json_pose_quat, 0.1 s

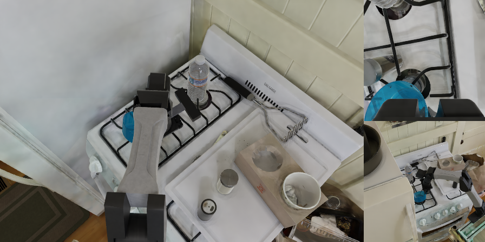R 366 268 85, 20 8 -98, -38 -91 -15, 3. Camera 148 9 815, 38 27 -88, 58 -82 1
{"arm": {"position": [0.366, 0.268, 0.085], "rotation": [0.059, -0.973, 0.201, -0.092], "gripper": 0.003}}

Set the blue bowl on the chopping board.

{"arm": {"position": [0.369, 0.266, 0.117], "rotation": [0.067, -0.975, 0.169, -0.131], "gripper": 0.000}}
